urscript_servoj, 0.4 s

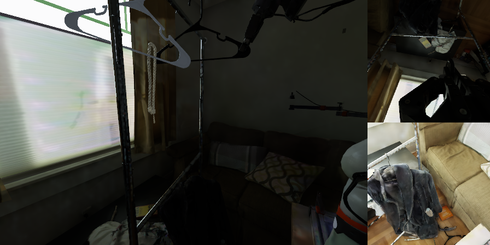R joints -27 -43 10 -106 18 88 -26, 363 11 985, 43 7 -90, -21 98 -3, 7. Camera 198 589 824, 59 -79 -19, -80 -60 0
servoj([-0.4644, -0.7485, 0.1774, -1.8507, 0.3207, 1.5364, -0.4579])
rq_move(235)

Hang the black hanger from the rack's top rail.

servoj([-0.4517, -0.5913, 0.1940, -1.5673, 0.3168, 1.3767, -0.3907])
rq_move(255)
